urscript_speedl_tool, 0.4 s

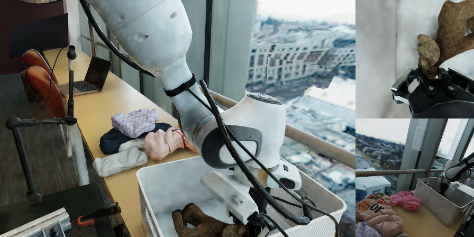R 159 498 459, -1 100 -1, -51 1 86, 41. Camera 527, 0 39 92, 100 0 0

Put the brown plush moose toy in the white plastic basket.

speedl(in_tool([0.001, -0.001, -0.001, -0.01, 0.00, 0.00]), a=5)
rq_move(51)
